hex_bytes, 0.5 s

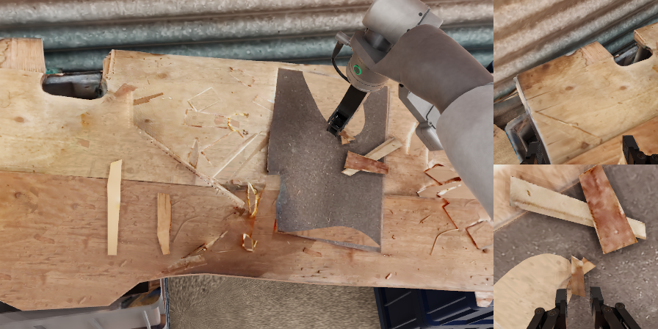R 224 821 422, -4 100 -1, -57 -4 -82, 21. L -424 648 302, 33 57 76, 92 -1 -39, 72. Camera 845, 9 92 39, 100 -10 0

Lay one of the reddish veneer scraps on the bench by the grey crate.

8037FB87B7FF7F77FFB76800800800800800800000
